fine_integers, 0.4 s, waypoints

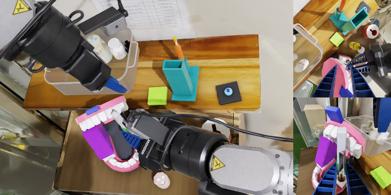R 395 75 54, 35 87 -34, 93 -36 3, 16. L 456 81 144, 0 -30 -95, -66 -72 22, 30. Camera 151 -195 717, 42 31 -85, 14 -95 -28
39544,7456,5441,-17652,-12407,-12665,1605,45575,8134,14411,26744,-9986,1569,2963

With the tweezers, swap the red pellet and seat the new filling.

39515,7450,6325,-17652,-12407,-12665,856,45592,8131,14429,26754,-9999,1573,2978
